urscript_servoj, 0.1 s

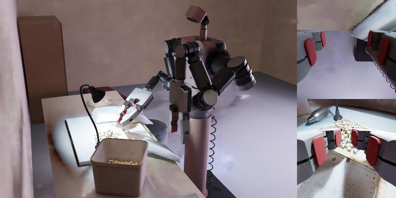R joints -98 108 -160 103 -47 -68 -145, 517 -9 68, 75 40 -53, 45 -89 -3, 29. L joints -148 -73 115 -114 -73 147 -71, 336 417 153, -2 -3 -100, 0 -100 3, 105. Camera 945 1681 851, -32 -88 -34, -94 34 0
servoj([-1.7034, 1.8928, -2.7955, 1.7950, -0.8274, -1.1923, -2.5385]) # right
rq_move(185) # right
servoj([-2.5823, -1.2751, 2.0071, -1.9833, -1.2751, 2.5630, -1.2402]) # left
rq_move(3) # left

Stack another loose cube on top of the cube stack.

servoj([-1.5745, 1.7461, -2.6904, 1.7674, -0.5979, -1.0418, -2.5612]) # right
rq_move(172) # right
servoj([-2.5782, -1.2782, 2.0082, -1.9913, -1.2796, 2.5633, -1.2515]) # left
rq_move(2) # left
